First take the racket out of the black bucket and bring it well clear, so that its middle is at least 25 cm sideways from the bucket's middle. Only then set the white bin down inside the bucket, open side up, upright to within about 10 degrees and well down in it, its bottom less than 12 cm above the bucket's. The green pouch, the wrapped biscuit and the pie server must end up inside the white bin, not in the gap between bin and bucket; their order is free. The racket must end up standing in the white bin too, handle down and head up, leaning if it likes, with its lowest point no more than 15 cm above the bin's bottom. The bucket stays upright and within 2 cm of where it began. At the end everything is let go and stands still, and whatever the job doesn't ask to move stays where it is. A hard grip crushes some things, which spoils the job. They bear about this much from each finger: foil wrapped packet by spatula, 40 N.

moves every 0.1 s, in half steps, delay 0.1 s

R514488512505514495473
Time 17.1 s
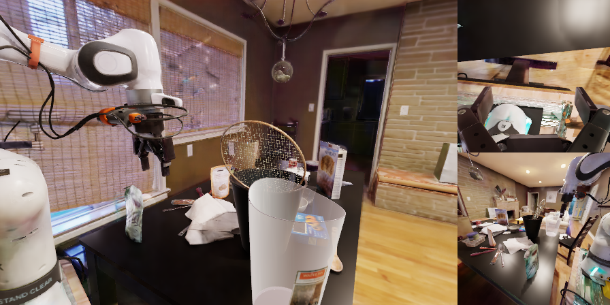C512 R451548393505600504580498440089e355478314

R525476525511526491473
R537464538516538484476
R544456545520542481487
R546452547522546481500
R546450547522546481500
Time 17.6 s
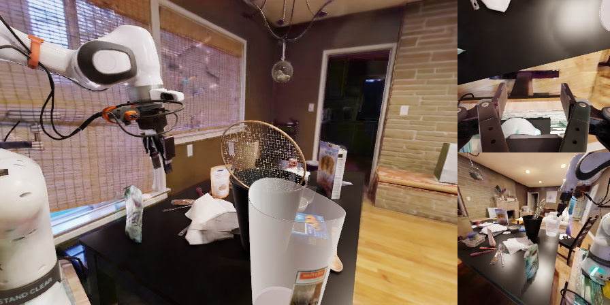C512 R456545398514599509569497427062e354478316

R546450545522548483500
R546450547522548483500
R548452546522548483500
R548452548520546483500
R548452548520546483500
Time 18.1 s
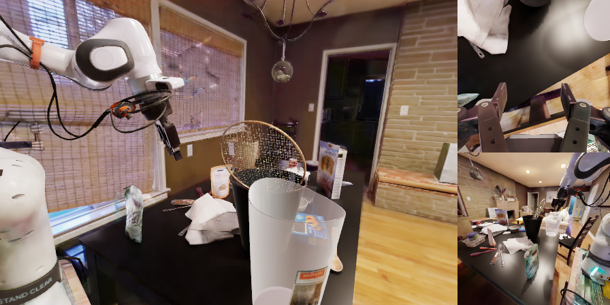C512 R464537405529594516545501411062e350478321

R548452548520546483500
R550452548522546483500
R550450548522546483500
R550452548522546483500
R550452548522546483500
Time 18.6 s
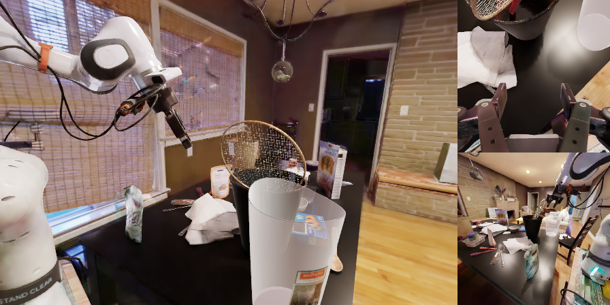C512 R472529413545588517519509402062e347476329

R550452548522546483500
R550454548522546485500
R552456546522546485500
R554458546522546485500
R556462541520548483500
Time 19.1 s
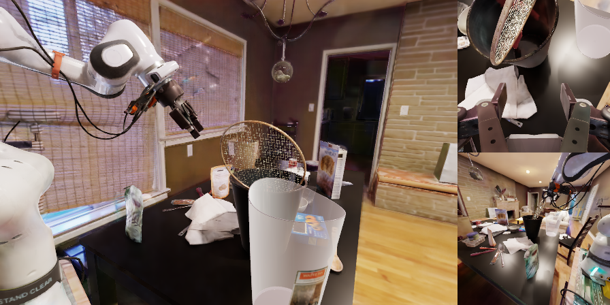C512 R479521420558580513493521402062e345474341

R557466539520546483500
R544474529513534488500
R543478523511532489500
R541480519511530489500
R541480519510528487500
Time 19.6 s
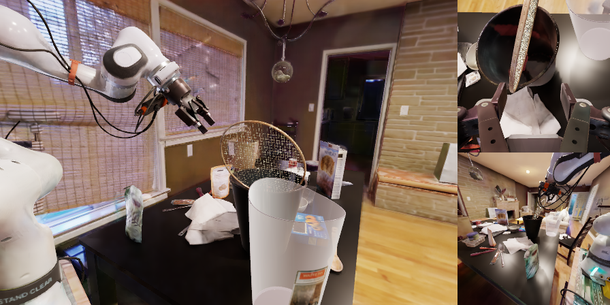C512 R486518426566575506472532409062e345473354

R534484516507520489500
R532486512505518491500
R530486510505518491500
R530486510505518491500
R532488512505518491500
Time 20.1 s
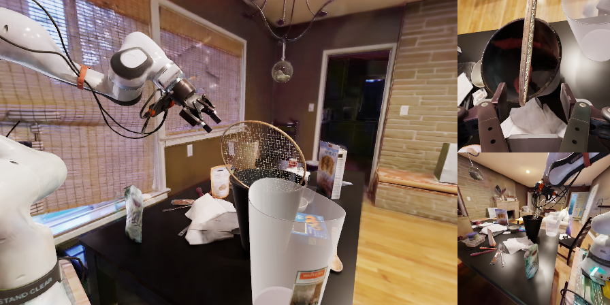C512 R491517427570572500462537416062e346473361

R532488512505518491500
R528490511503516494500
R521490509501510494500
R517490508499506496500
R513490506
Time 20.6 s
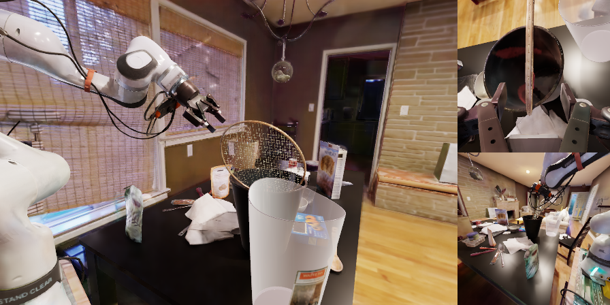C512 R494517428572570496456541420062e347473366

R511490505
R509490505
R509492505
R506494503
R502498502
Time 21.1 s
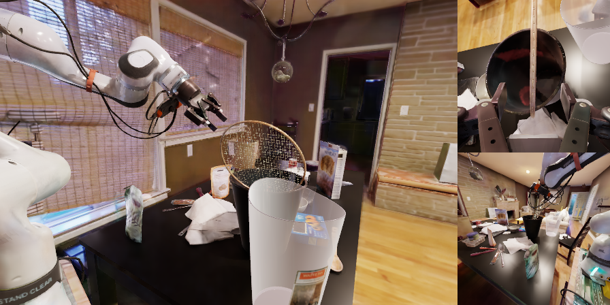C512 R495516429572569495455541420062e348473367

hold
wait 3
R514516496
R526528497
R536536495
R540538497
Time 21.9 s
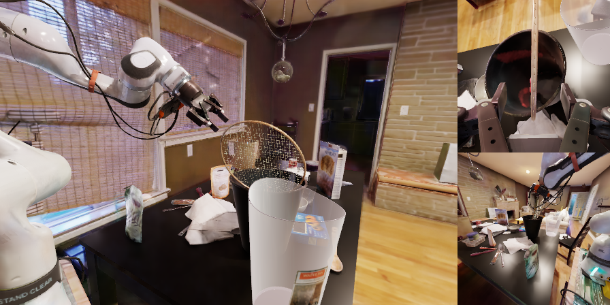C512 R497517429572569494455540421062e349472368

R536534499
R530528500
R522524501
R518520502
R512514500
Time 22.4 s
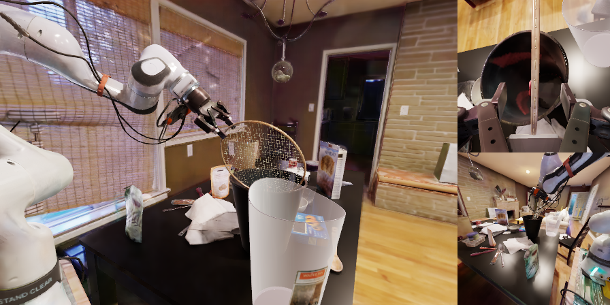C512 R502522428571570493454540421062e355470371

R512512500
R512514498
R514514498
R510512499502498498460
R508510499502498498460
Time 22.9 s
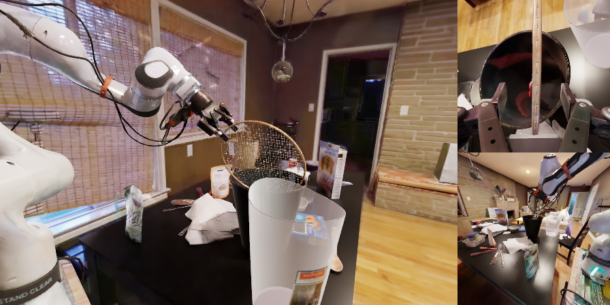C512 R504524428571570493454540421061e356469372

R504506499501498496460
R502504500501498496460
R502504498501498496460
R502504498502498498471
R501504496502500498480
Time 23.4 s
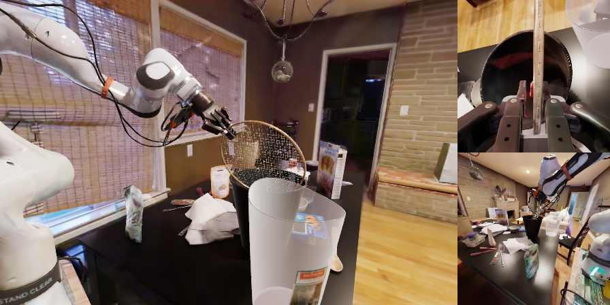C512 R505524429572569494455540421015e357469373

R499504496502500498490
R499502496500500498492
R497500494500500500492
R497500494500500500492
R498500496
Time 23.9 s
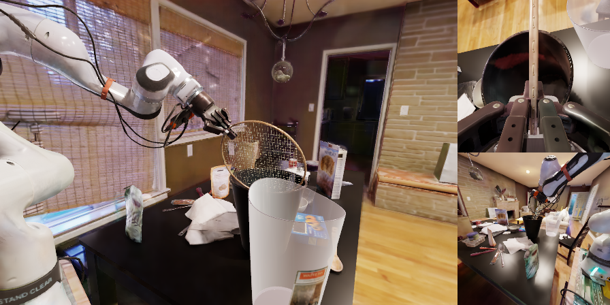C512 R505525429572569495455541421008e357469373

R498500496
R498500496
R498500496
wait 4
R495456489
R491414479
R491378461502496502492
R490356453502492504492
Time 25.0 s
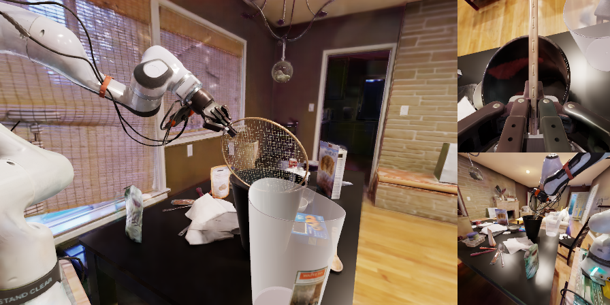C512 R505520425573568494455542421008e355469371

R493356442507488507492
R498366434507486509492
R503376427509484511492
R507382427510482513492
R507382427510480513492
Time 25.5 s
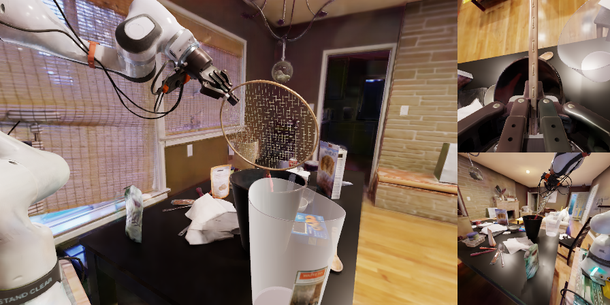C512 R506496409572569500457545421008e352470360

R509382428510480513492
R509380430509480511492
R511378432509480511492
R514378434509478511492
R520378435510478513492
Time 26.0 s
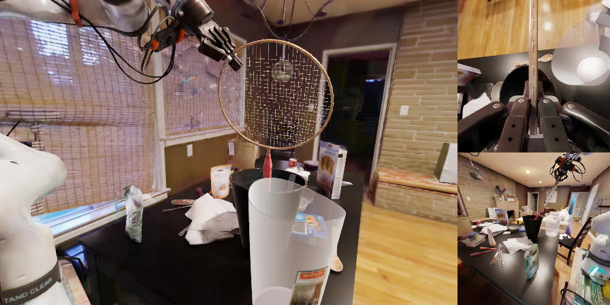C512 R506475390568572510461548421008e353468352

R524378434510478513492
R530376434510478513492
R529410462507482509492
R527442492503486506492
R522470517501490504492
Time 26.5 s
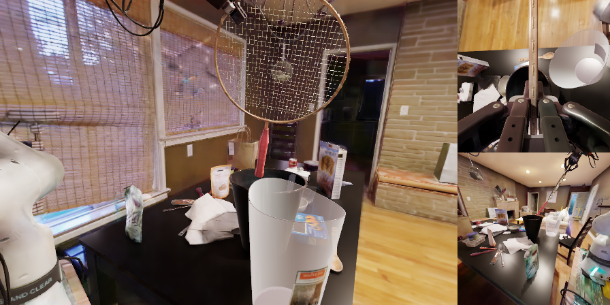C512 R507456374564574520465551421008e360465346

R518484528499492504492
R513488525499492504492
R511486521501494504492
R510486517500494502492
R507488511
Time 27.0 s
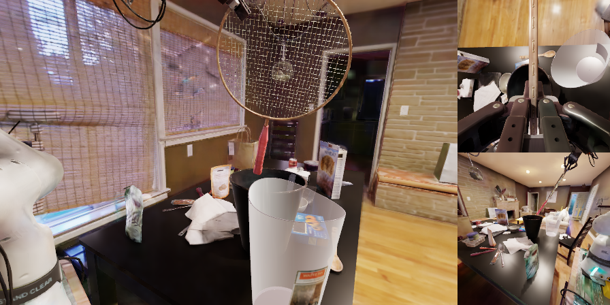C512 R509455375562575522466550420008e363464346

R505494505
hold
hold
R496502499
R496502499
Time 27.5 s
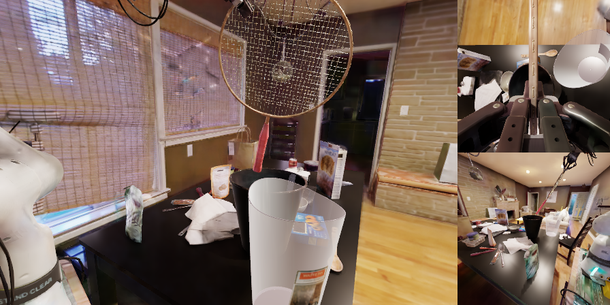C512 R510453377561576523468550420008e366463347

R496502499
R496502499
R496502499
R496502499
R496502499
R496502499
R496502499
R498504498
R498504498
R500504498
R500504500
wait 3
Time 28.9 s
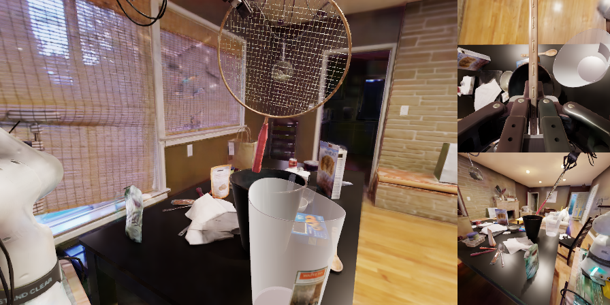C512 R509454377561576523467550420008e365463346

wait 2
R503510506506494513492
R504522512513488527492
R506534513519482538492
R514534516520478544492
R518536518520476544492
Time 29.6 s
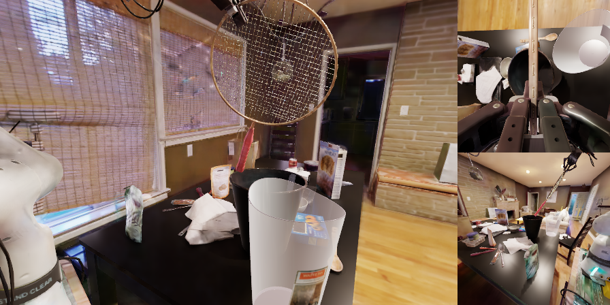C512 R507459378550581531465552422008e368462346

R519538522520474544492
R513546521522472544492
R506554519521470542492
R498564514521468538492
R489572511521468536492
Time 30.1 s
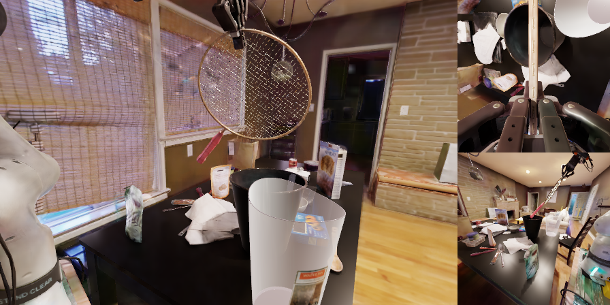C512 R506470380521585549463553424008e382460345

R491554509515476526492
R485558506515476520492
R474566505516476516492
R464578505518474516492
R460588501520474514492
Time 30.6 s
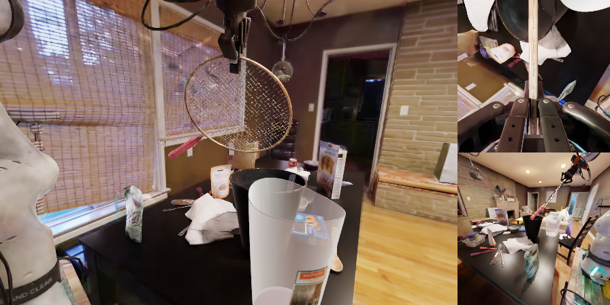C512 R503482381500580560468557424008e389459344

R456590500520474512492
R453590498519476510492
R460568501515482506492
R456566502515482504492
R452568502516482502492
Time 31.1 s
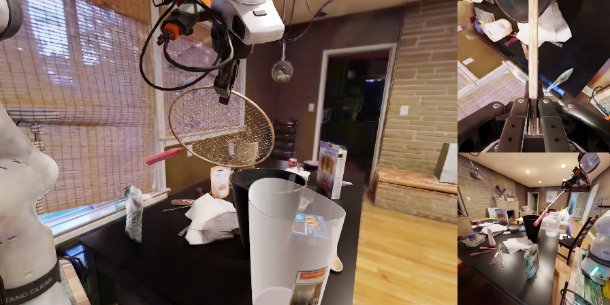C512 R497499380486573567475563426008e389459343

R448574501518480502492
R456562500514484502492
R458566499516484502492
R460568501516484502492
R458576501518482502492
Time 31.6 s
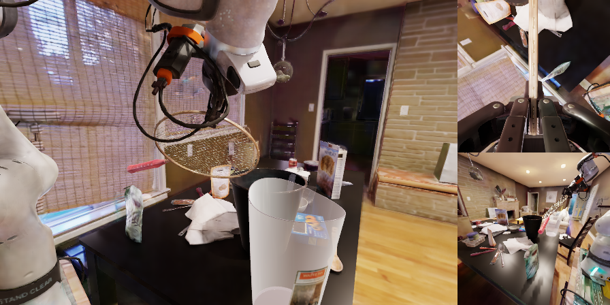C512 R490512379477567571482569430008e387460341

R466562500514486502492
R472568502515486504492
R478574501515486504492
R480586501515486506492
R486572502511488507492
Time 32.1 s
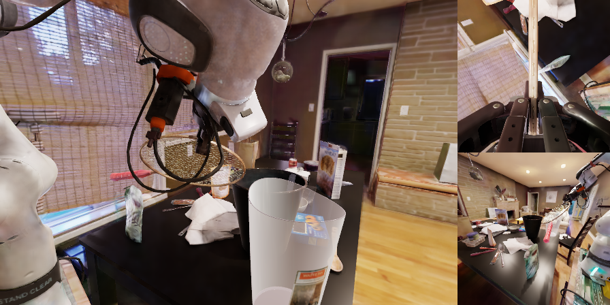C512 R483525378470560574489575435008e389460340

R492578501511490507492
R498580500511490507492
R500588498511492507492
R502576498509494507492
R505580495507496505492
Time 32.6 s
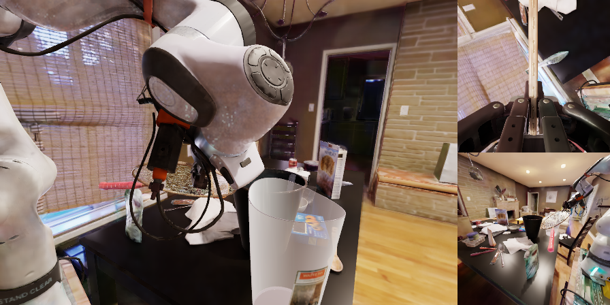C512 R480540378463553577490580441008e397460342

R507584495506496503492
R509592493508498503492
R509578495506498503492
R511584493506500501492
R511588491
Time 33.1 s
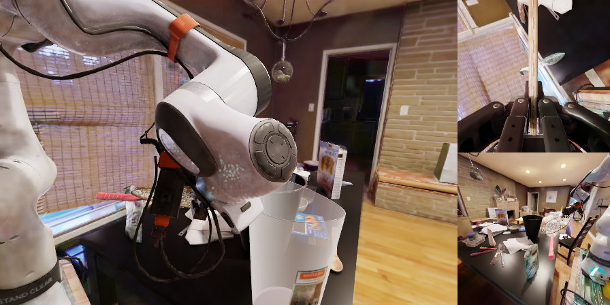C512 R480555377461547579490583446008e407461345

R511596489506502499492
R509580491
R509584489504502499492
R510588485504502499492
R510596483506502499492
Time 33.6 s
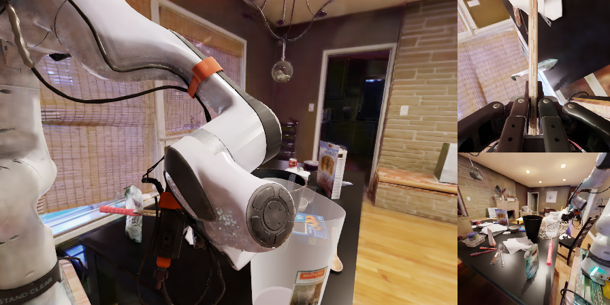C512 R480569376462544581491586449008e419464349

R510582483
R510588483504502499492
R512590484506502499492
R514596484506500499492
R512582484
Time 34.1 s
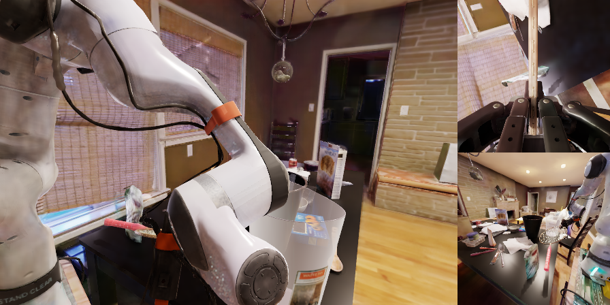C512 R480584374465541584491588454008e432469352

R514588484504498499492
R516592484504498499492
R518598484506498499492
R516584486
R512582480502498502540
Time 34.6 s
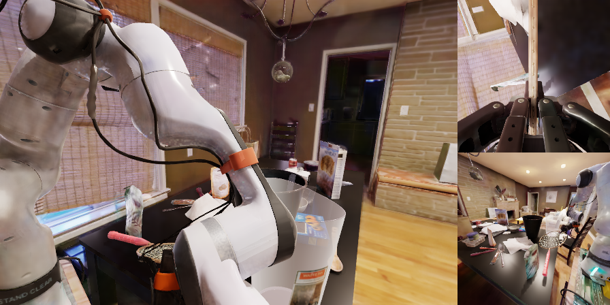C512 R481599372467538586492590457008e444478354

R509574477500496502540
R509566477500496502540
R510548481500498502540
R510542483500498502534
R508538485500498502525
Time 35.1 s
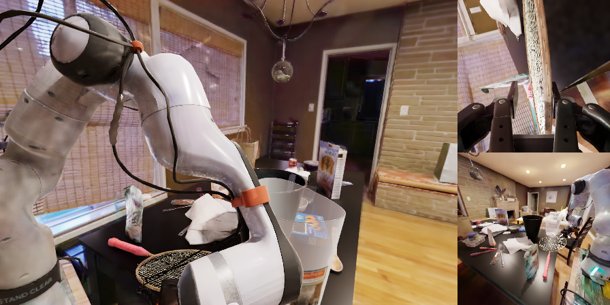C512 R481611370466537587492590458042e453486354

R508536485500496502515
R506534487500496502506
R506532487
R507530489
R507528489
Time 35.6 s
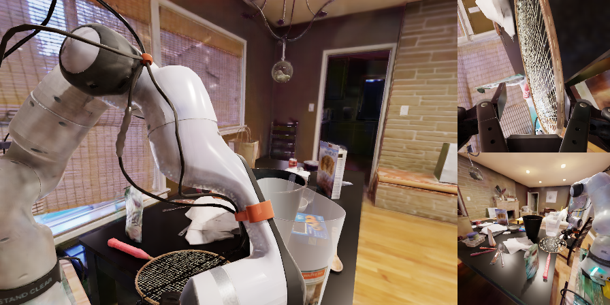C512 R480615368466537587492591458063e456490353

R507528489
R507524491
R507518493
R507514495
R505510495
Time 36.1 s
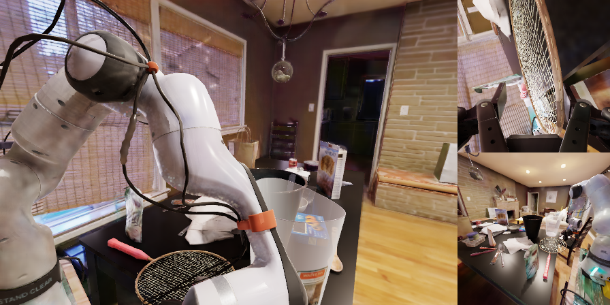C512 R480618367466537587492591458063e458492353

R505510495
R505508495
R505508495
R504506498
R500504498
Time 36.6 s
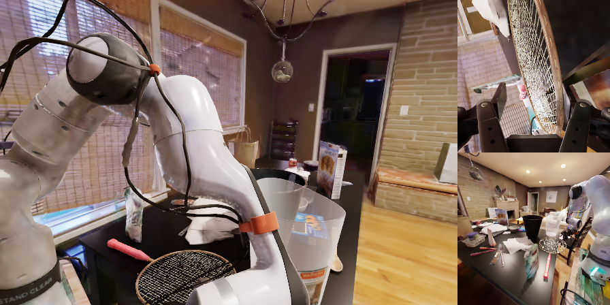C512 R481619367466537586492591458063e459493352

hold
R496498499
R496496501
R496494501
R496494501
R496494501
R496494501
R496494501
R509490473
R519484445
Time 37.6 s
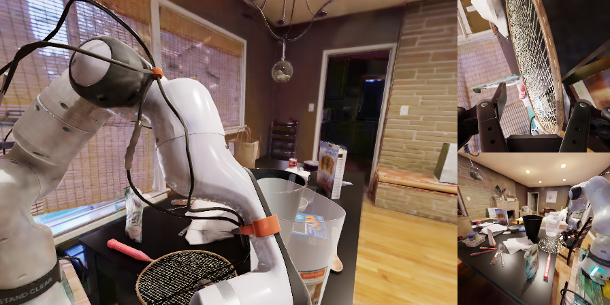C512 R481620366465536586492591458063e459494352

R532480419
R530484432
R523450445
R514414464
R509380479496496499500
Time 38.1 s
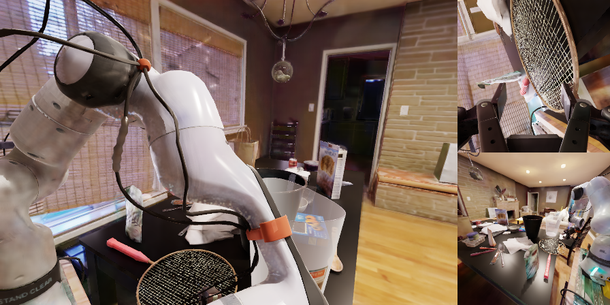C512 R485614356466536587492591459063e458493347

R509352489493494495500
R510356499488486481500
R507372507484478472500
R502396516484474466500
R499416520481470462500
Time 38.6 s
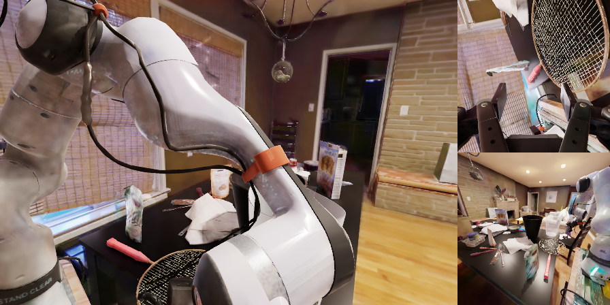C512 R488591352461541582502590456063e447481346

R499432520481470460500
R498438518483468458500
R500438516484468456500
R500440514484468456500
R502438514484466454500
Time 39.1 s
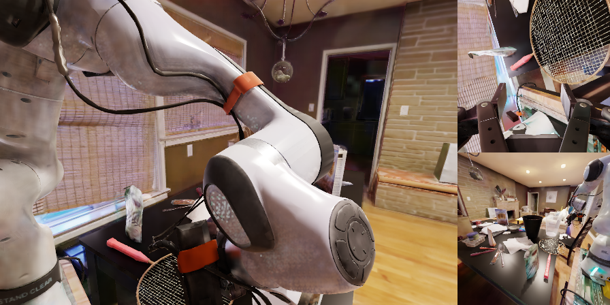C512 R490577353456559568530581450063e432470349

R504438516486466453500
R506438517486464453500
R506440519488464455500
R509444521488464455500
R511446521488462455500
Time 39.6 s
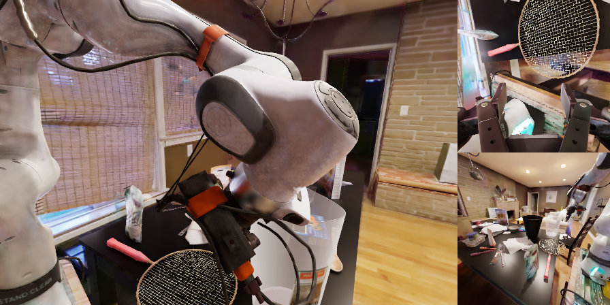C512 R493564353459575552558565451063e417463348

R511450521488462455500
R513450523488460455500
R515454522488460457500
R517456524490458457500
R519462524491458459500
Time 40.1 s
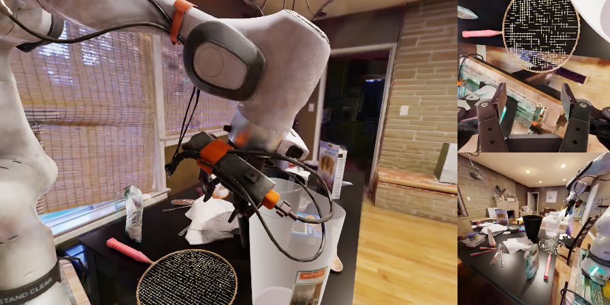C512 R496552355468588535581544461063e404460346

R521468524491456461500
R523476525489456461500
R527482525489454463500
R530490526489452465500
R534496526490452467500
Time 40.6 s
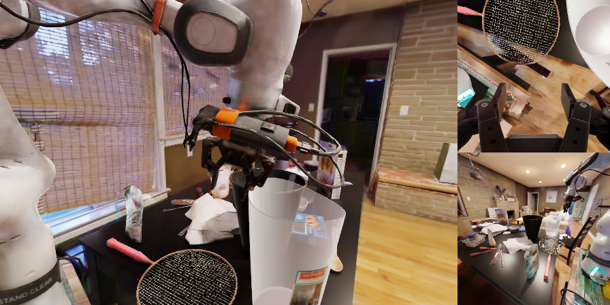C512 R501544357481596520595523480063e396459345

R536506528490450467500
R540514527490450469500
R540524529491450473500
R536530528491452477500
R530530526492460481500
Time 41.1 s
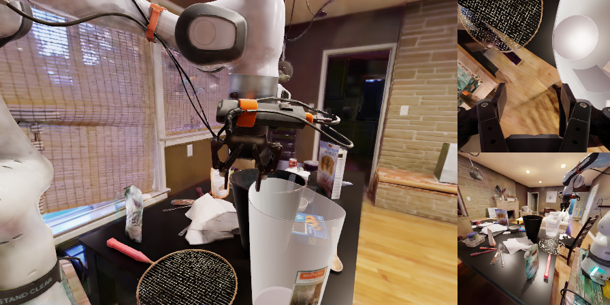C512 R509544359494599508600505505063e394459345

R527530523494466485500
R523530521496470486500
R521530520497474490500
R520530518497476490500
R521530520497478492500
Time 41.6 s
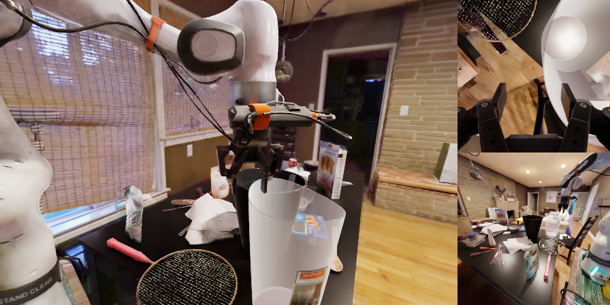C512 R512546361501600503598498521063e394459345

R521530520497478492500
R519528520497480492500
R514524518499484494500
R510520517501488496500
R508516515502490498500
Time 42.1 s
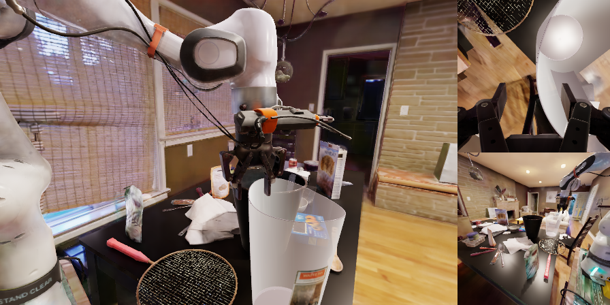C512 R515549361504600501596496528063e395459346

R506514515502492498500
R506514515502492498500
R506514515502492498500
R506514513502492498500
R503512510
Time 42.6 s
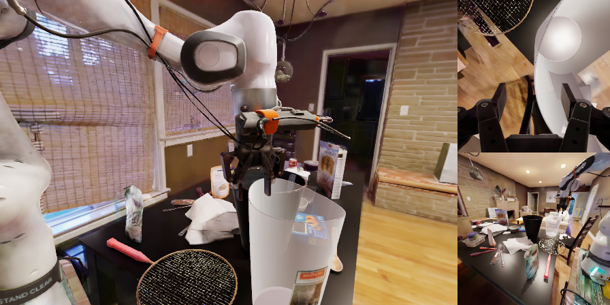C512 R515549362504600501595496530063e395459346

R502506504
hold
hold
hold
hold
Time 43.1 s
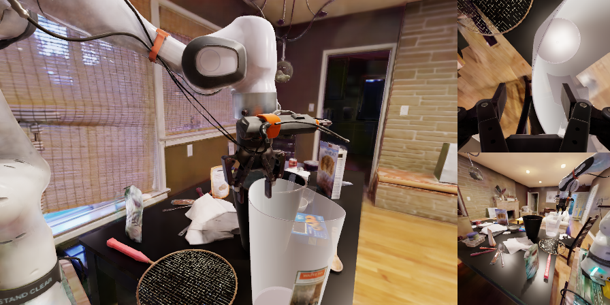C512 R516551363505600501595495532063e396459346

R498498502
R498498502
R498498502
R498498502
R498498502
hold
R501520504
R501536504
R501550504
R500556502
R502552502
R504544501
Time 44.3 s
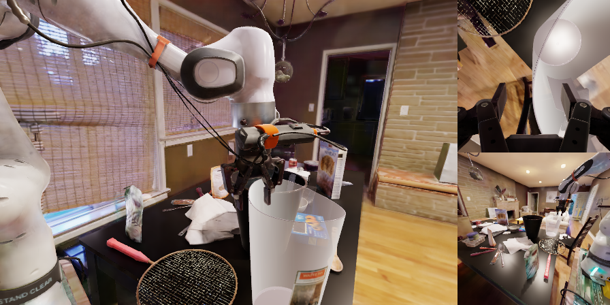C512 R515556363505600502595494532063e397459346

R506536501
R506532501
R504524499
R504524499
R504524499
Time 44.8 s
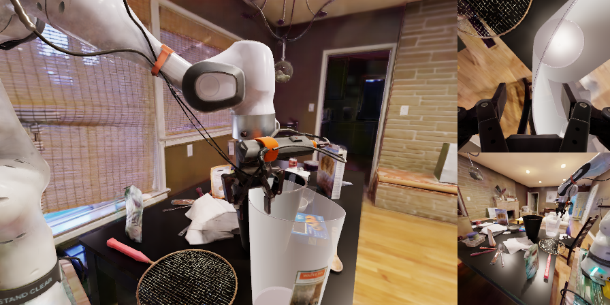C512 R516561363505600501595495532063e399459347

R504526501
R502522502500500500460
R502518502500500500460
R502512500500500502460
R502510500500500502460
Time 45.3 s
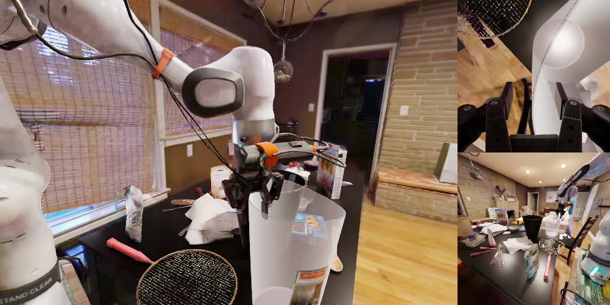C512 R516563363506600501595494532045e399459347

R502508500500500502460
R502508500500500502470
R502508500500500502480
R502506500500500500490
R504504499
